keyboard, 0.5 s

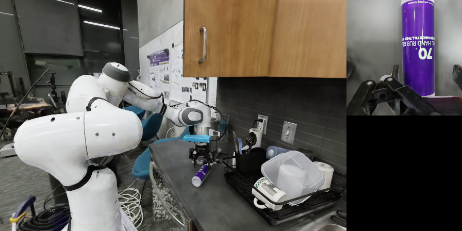R 148 480 779, -3 94 -33, -83 16 53, 77. Camera 519, 0 24 97, 100 1 0

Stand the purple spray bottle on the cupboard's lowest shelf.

> f7 s2 x1
